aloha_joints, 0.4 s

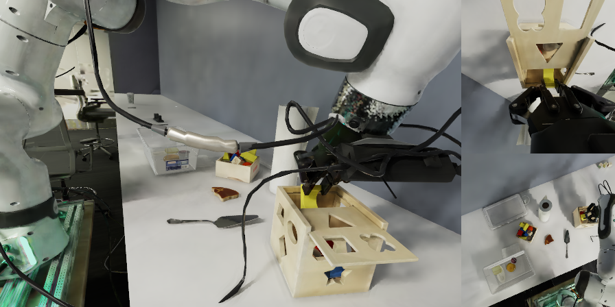R joints -27 28 -20 -85 34 96 -125, 541 -353 157, 14 45 -88, -95 32 2, 30. Camera 210 -636 350, 43 85 -31, 90 -44 5
[-0.473, 0.497, -0.353, -1.475, 0.601, 1.671, -2.180, 0.35]

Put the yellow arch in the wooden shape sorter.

[-0.474, 0.524, -0.348, -1.498, 0.616, 1.736, -2.209, 0.00]
